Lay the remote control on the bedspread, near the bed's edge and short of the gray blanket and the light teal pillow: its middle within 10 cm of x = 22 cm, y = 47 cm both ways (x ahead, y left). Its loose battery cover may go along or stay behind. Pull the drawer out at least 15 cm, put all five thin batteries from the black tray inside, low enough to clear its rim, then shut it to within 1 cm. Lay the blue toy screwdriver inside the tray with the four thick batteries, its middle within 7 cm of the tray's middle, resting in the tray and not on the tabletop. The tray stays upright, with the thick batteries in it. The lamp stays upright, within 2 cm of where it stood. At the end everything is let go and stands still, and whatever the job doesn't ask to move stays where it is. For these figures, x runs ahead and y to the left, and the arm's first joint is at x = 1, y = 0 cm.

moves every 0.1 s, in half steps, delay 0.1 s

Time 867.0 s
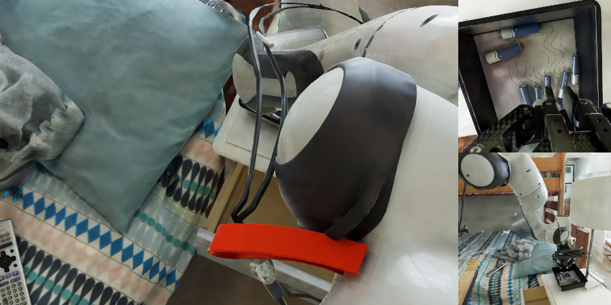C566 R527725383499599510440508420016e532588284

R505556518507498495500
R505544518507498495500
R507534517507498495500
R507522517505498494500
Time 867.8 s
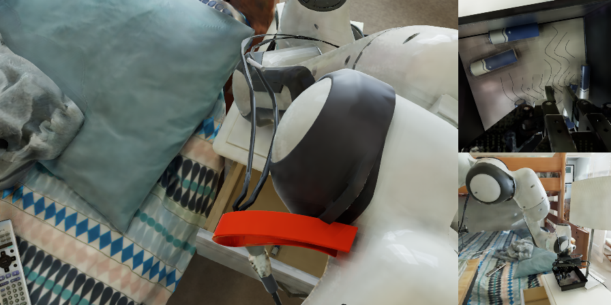C566 R527735383499600510440507420016e532597288

R506516515507498495500
R506516515507498495500
R505514514507498495500
R503516512505498494500
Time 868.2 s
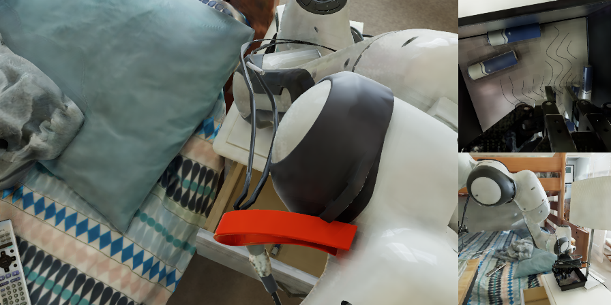C566 R527737384499599510440507420016e532598288

R503514512505498494500
R503510512505498494500
R505506514507498495500
R506504513507498495500
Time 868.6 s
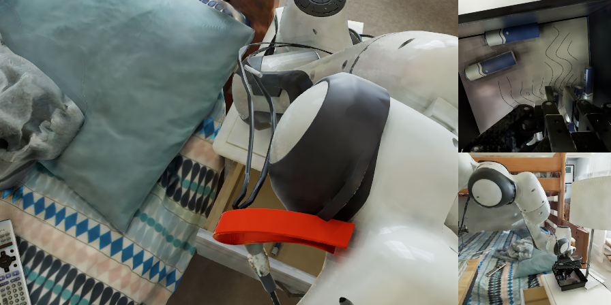C566 R527739384499600510440507420016e531599288

R505504511507498495500
R504504509505500497500
R502502506
hold
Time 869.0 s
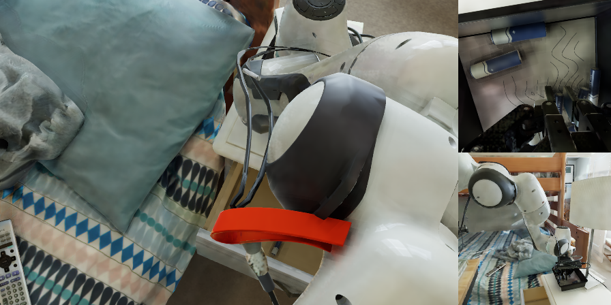C566 R527739385500599512442510419016e531600289

hold
hold
hold
hold
